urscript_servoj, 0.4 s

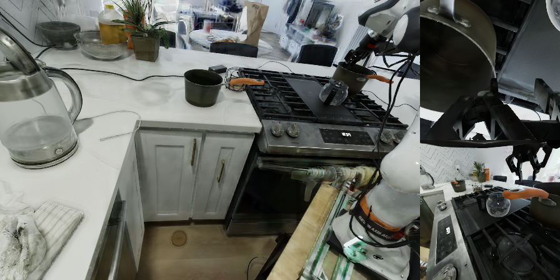R joints -34 25 -36 -86 30 128 -54, 367 -678 193, 28 -30 -91, 45 88 -14, 43. Camera 196 629 465, 46 -62 -63, -72 -68 14
servoj([-0.6011, 0.4389, -0.6343, -1.4997, 0.5219, 2.2341, -0.9407])
rq_move(124)

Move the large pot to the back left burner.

servoj([-0.6729, 0.5113, -0.6067, -1.3767, 0.5725, 2.1705, -0.9653])
rq_move(123)
